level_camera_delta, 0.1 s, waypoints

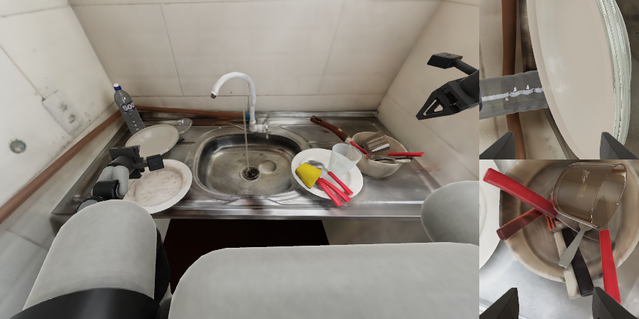R 492 265 422, -15 91 38, 92 0 38, 37. L -349 430 452, -7 36 93, 3 93 -36, 42. Base. Camera 523, 0 72 70, 100 1 0

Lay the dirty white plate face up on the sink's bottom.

R499501500500500500501 L503492488499501499499
